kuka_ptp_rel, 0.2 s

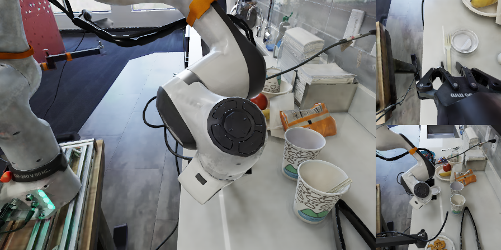R joints -1 13 -31 -134 49 121 37, 443 -145 18, 15 56 -81, 96 -27 -1, 46. Camera 292 -540 446, 17 82 -55, 97 -23 -4

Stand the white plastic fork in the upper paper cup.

PTP_REL {A1 0.01, A2 0.04, A3 -0.02, A4 0.01, A5 0.11, A6 0.06, A7 0.02}
GRIP(46.3)
